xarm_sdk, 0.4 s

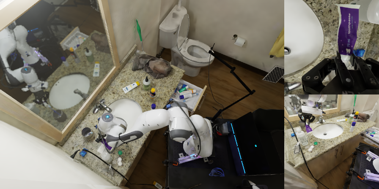R -16 712 126, -17 28 -95, -85 44 28, 27. Camera -328 379 1484, 46 3 -89, 6 -100 -1
arm.set_servo_cartesian([-15.5, 712.3, 125.9, 163.5, 9.3, -119.9])
arm.set_gripper_position(258)

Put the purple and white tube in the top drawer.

arm.set_servo_cartesian([16.4, 677.4, 134.5, 163.6, 7.8, -114.9])
arm.set_gripper_position(0)
